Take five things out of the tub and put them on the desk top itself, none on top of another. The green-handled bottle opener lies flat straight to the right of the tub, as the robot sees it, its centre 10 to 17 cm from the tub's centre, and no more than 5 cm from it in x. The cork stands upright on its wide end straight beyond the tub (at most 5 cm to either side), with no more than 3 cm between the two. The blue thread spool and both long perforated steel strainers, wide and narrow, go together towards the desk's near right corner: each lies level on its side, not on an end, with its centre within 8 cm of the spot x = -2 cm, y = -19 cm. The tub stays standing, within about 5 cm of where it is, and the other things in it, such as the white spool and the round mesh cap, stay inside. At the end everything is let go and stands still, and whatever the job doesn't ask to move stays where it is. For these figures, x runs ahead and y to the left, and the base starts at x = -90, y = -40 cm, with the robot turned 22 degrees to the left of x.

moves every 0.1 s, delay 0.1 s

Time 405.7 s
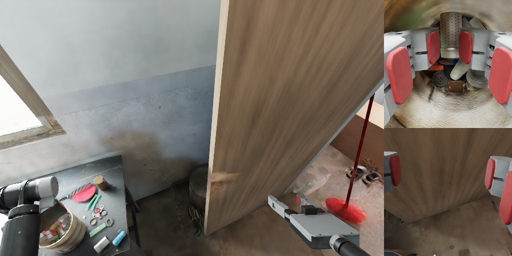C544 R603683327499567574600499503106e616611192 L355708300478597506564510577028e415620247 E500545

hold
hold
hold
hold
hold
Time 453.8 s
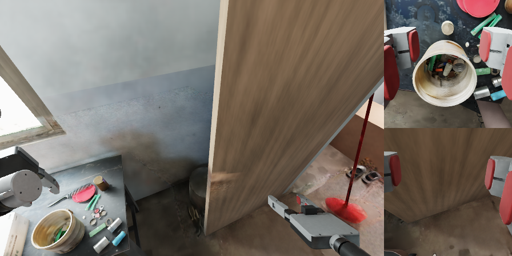C544 R603683327499567574600499503106e616611192 L347669322500600500586500551080e386592283 E500545

hold
hold
hold
hold
hold
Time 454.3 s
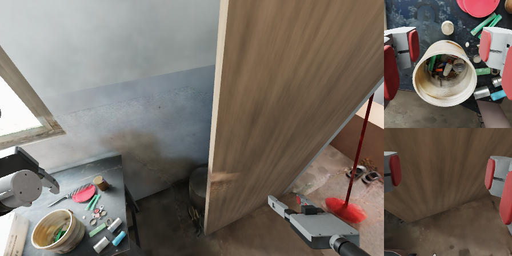C544 R603683327499567574600499503106e616611192 L347669322500600500586500551080e386592283 E500545

hold
hold
hold
hold
hold
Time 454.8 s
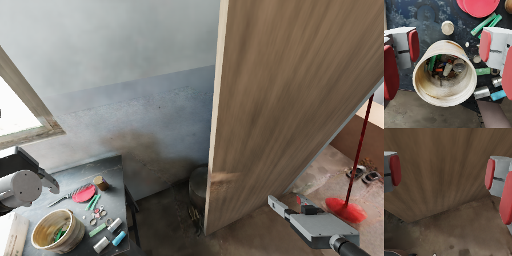C544 R603683327499567574600499503106e616611192 L347669322500600500586500551080e386592283 E500545

hold
hold
hold
hold
hold
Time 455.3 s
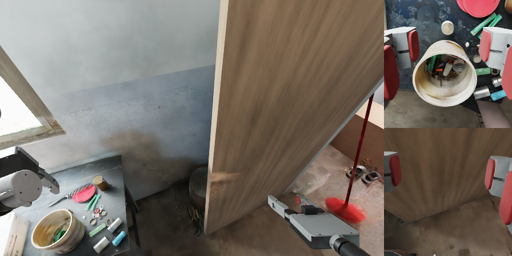C544 R603683327499567574600499503106e616611192 L347669322500600500586500551080e386592283 E500545

hold
hold
hold
hold
hold
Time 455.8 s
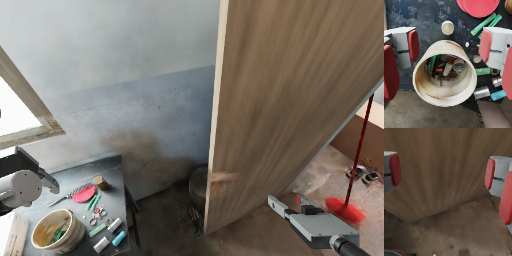C544 R603683327499567574600499503106e616611192 L347669322500600500586500551081e386592283 E500545

hold
hold
hold
hold
hold
